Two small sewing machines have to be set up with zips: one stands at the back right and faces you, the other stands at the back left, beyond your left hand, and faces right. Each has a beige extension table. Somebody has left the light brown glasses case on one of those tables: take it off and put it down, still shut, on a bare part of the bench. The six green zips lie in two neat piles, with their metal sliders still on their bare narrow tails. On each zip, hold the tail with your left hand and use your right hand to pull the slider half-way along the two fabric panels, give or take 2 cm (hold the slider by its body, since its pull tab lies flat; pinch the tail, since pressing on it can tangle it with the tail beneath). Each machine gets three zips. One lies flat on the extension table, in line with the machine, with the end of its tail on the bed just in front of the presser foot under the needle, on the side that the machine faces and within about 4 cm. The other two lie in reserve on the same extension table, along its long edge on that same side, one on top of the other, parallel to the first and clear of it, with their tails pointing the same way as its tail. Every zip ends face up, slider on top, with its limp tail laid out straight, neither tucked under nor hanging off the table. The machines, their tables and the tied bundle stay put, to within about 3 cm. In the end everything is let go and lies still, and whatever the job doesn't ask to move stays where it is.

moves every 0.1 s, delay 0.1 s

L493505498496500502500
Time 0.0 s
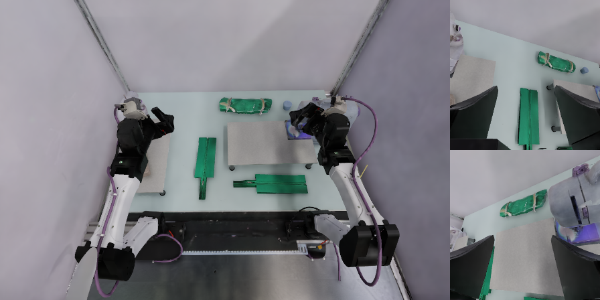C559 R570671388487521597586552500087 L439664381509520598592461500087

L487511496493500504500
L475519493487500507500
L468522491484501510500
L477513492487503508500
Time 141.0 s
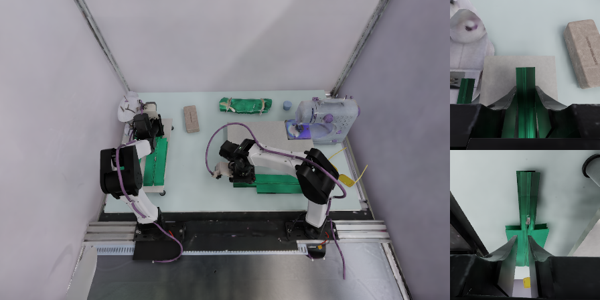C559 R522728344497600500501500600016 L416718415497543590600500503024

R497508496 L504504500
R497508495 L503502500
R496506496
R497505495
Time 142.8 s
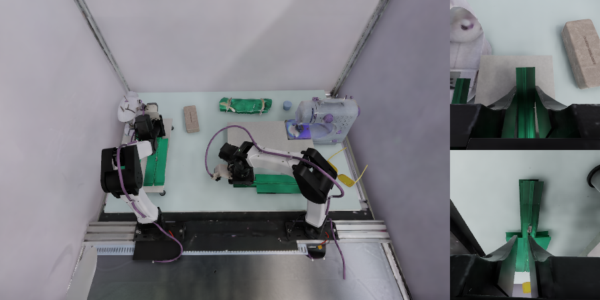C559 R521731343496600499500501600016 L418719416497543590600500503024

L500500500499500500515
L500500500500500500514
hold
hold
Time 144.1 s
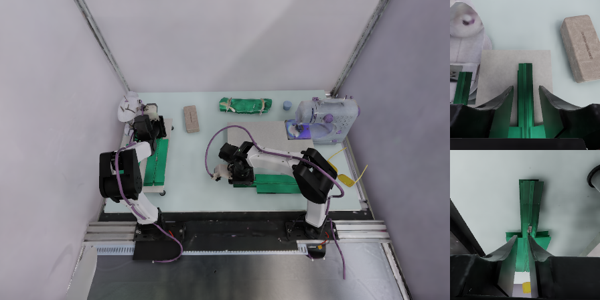C559 R521731343496600499500501600016 L418716411497545589600500503039

L484469443487505500515
L487483443484507500511
L491489447482508500500
L495488457485508500500
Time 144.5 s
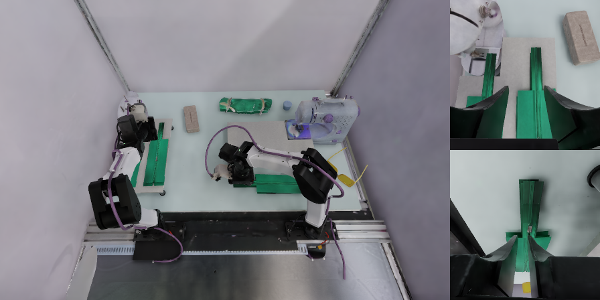C559 R521731343496600499500501600016 L412704396497551586600499504053

L495481459487509500500
L494479459488509500500
L494479460489508500500
L495480463490508500500
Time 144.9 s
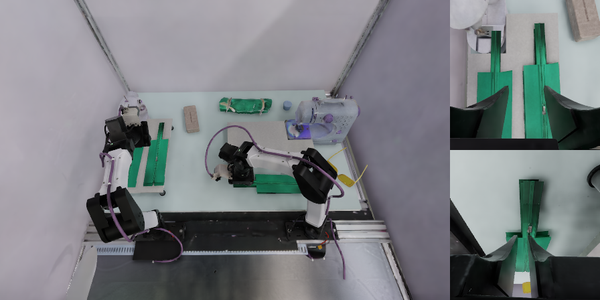C559 R521731343496600499500501600016 L408699384500562579600499501053

L498484468491508500500
L499487472492508500500
L500488477494507500500
L501488481496507500500
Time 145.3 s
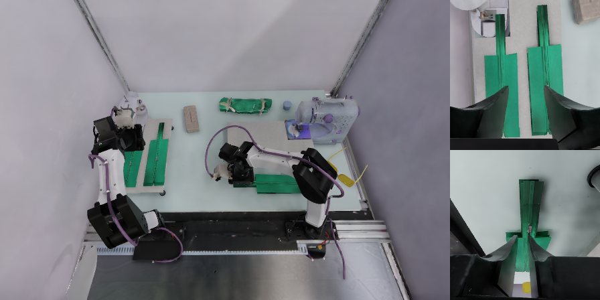C559 R521731343496600499500501600016 L406696376502568573600499498053

L501487485498506500500
L501486488499506500500
L501485490499505500500
L501485492500505500500
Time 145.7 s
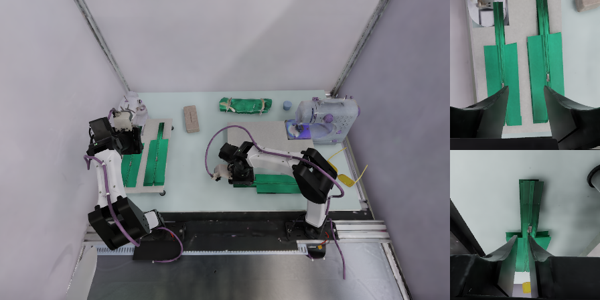C559 R521731343496600499500501600016 L405695371503572569600499496053

L501486492500505500500
L500487492500505500500
L501488494501504500500
L502488497502504500500
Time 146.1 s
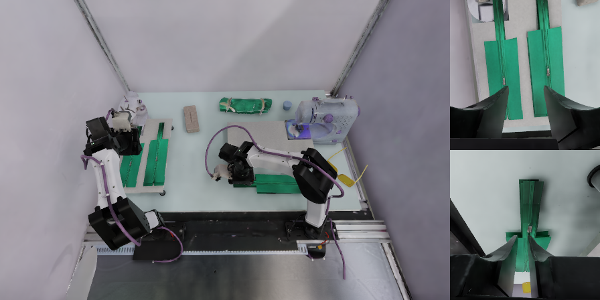C559 R521731343496600499500501600016 L405694369504574567600499495053

L503489499503504500500
L502489500503504500500
L502489501503504500500
L502490501503503500500
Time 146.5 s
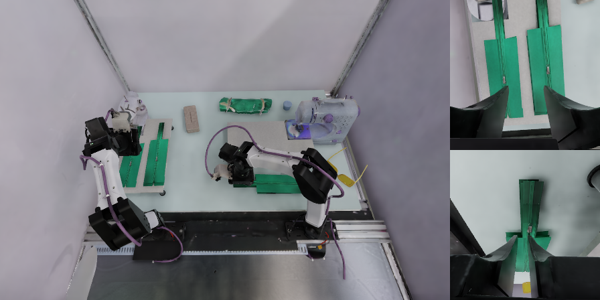C559 R521731343496600499500501600016 L405693368505574567600499494053

L502493501502502500500
L501497500
hold
hold
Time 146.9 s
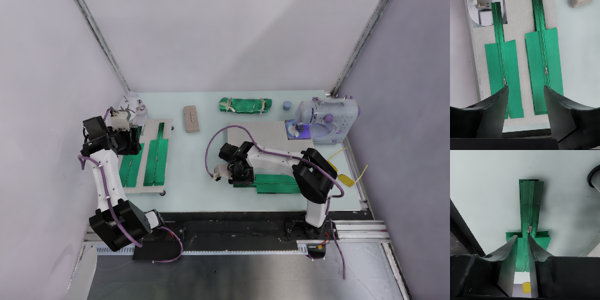C559 R521731343496600499500501600016 L406691368506572569600499491053

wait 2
R500502503
R500504505
R499506507
R499508507500501500500
R498509509
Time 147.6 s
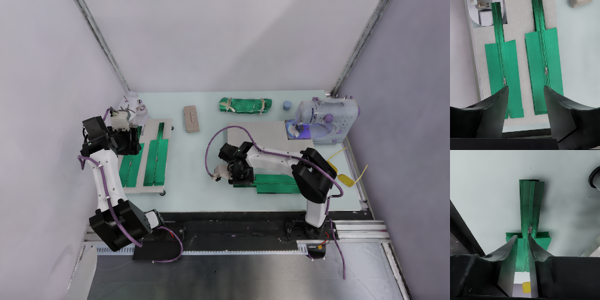C559 R521732343497600498500502600016 L406691368506572569600499491053

R498506509
R497505508
R498504506
R498503505
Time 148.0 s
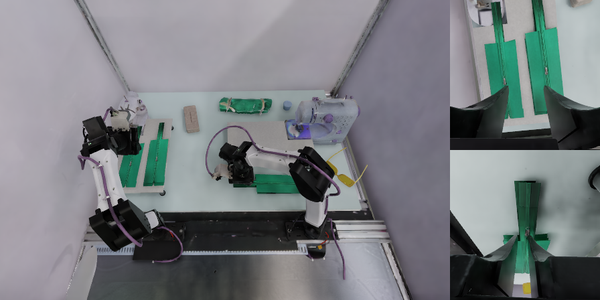C559 R521734344497600498501502600016 L406691368507572569600499491053

R499503504
R499503504
R498502503
R498502503
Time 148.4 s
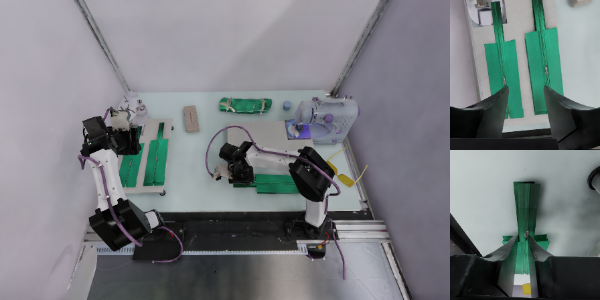C559 R521734345496600498501502600016 L406691368507572569600499491053

R499502503
R499502502
hold
hold
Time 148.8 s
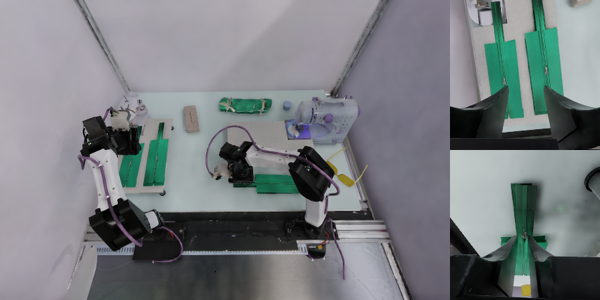C559 R521735345496600499501501600016 L406691368507572569600499491053

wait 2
R502502500
R503505500
R504506500
R504506501
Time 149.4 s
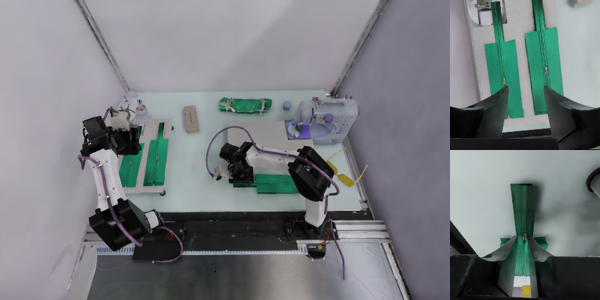C559 R522736345496600499501501600016 L406691368507572569600499491053

R502505502
R502504502
R502504501
R500500500
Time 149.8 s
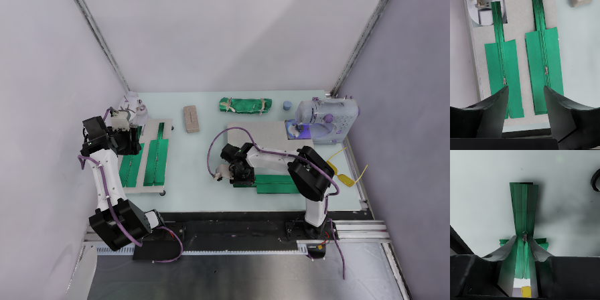C559 R522737345496600499501501600016 L405691368506572569600499491053

R500500500
hold
hold
R500500501500500500490
R500499502500500500490
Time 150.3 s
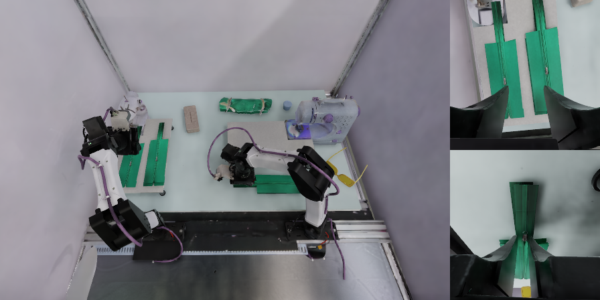C559 R523737345496600499501501600015 L405691368506573569600499491053

R500499502500500500492
R499499500
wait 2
R499487500
R499474500
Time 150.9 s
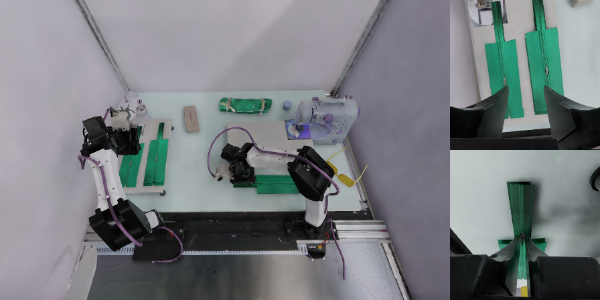C559 R523737346497600499500501600008 L405691368506573569600499491053

R499452501
R498432502
R498418500
R500411496500498502500
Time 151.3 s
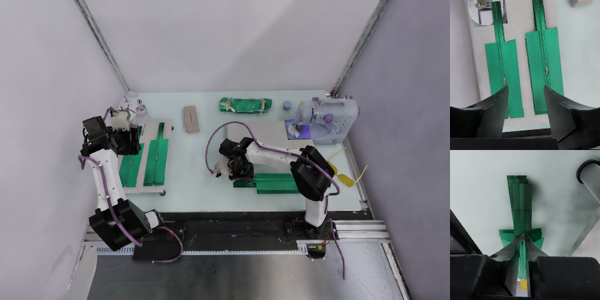C559 R521728347497600499501501600008 L405691368506573569600499491053

R496420487500492501500
R491432479499485499500
R486452472498480498500
R480465470498476498500
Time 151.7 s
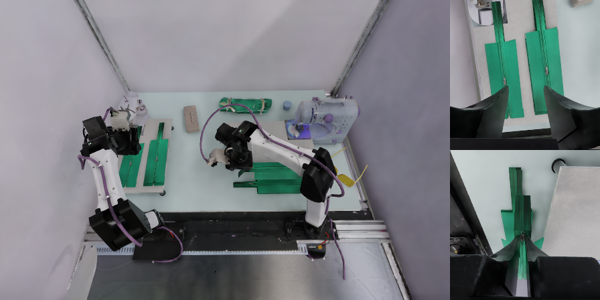C559 R517706348493600502494498600008 L405691368506572569600499491053

R478480472498475498500
R478488476499475498500
R476491478500475499500
R474490479500475501500
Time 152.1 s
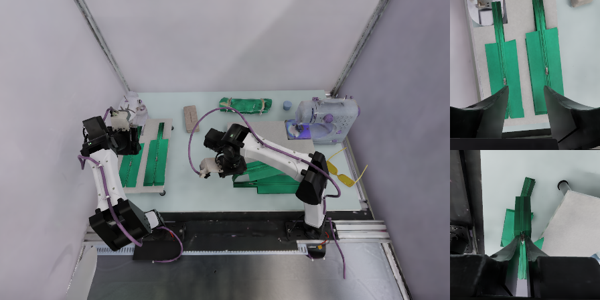C559 R509701341495600500471499596008 L405691368506572569600499491053

R472491480501475502500
R472493481501475502500
R471495480501475502500
R470496480501475502500
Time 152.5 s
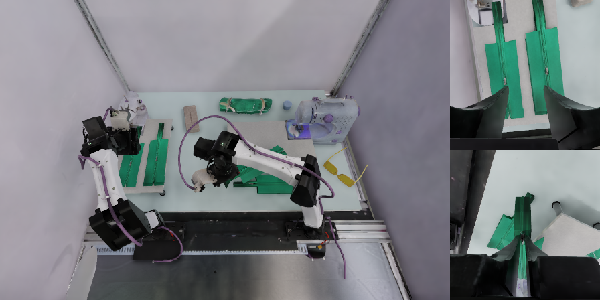C559 R501700336494600499449498586008 L405691368506572569600499491053

R471496481501475502500
R472496481501475502500
R472497481501474502500
R472497481501474502500
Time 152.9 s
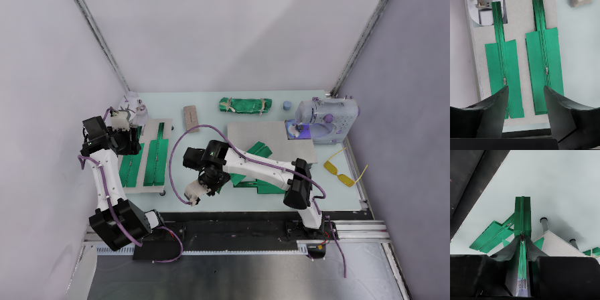C559 R492702331493600499430496572008 L405691368506572569600499491053

R473498481501474501500
R474499481500474501500
R475500482500474501500
R476501482500474500500
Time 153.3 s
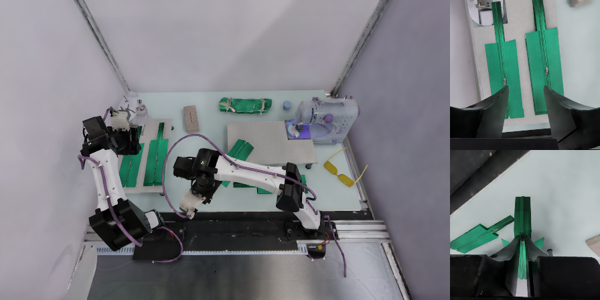C559 R484703327493600499415495553008 L405691368506572569600499491053

R477503482500474500500
R477505481500474500500
R482511482500473499500
R485516484500473499500
